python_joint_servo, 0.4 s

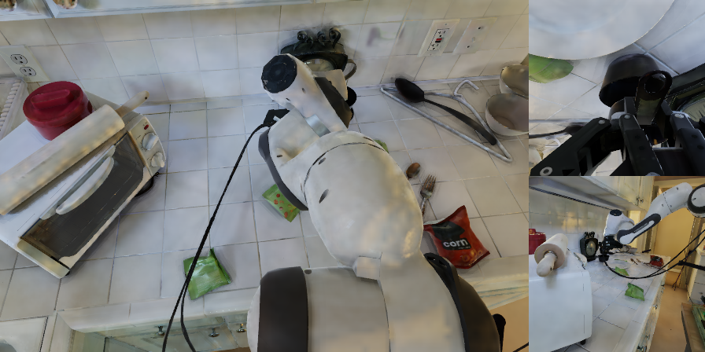R joints -23 24 7 -96 -47 144 72, 736 -274 105, 37 -51 -78, 82 58 1, 24. Camera 171 33 763, 52 -13 -84, -24 -97 0
arm.servo_j([-0.395, 0.423, 0.125, -1.670, -0.812, 2.520, 1.257])
arm.gripper.move(0.024)

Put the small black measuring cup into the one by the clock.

arm.servo_j([-0.389, 0.440, 0.126, -1.640, -0.775, 2.488, 1.214])
arm.gripper.move(0.000)
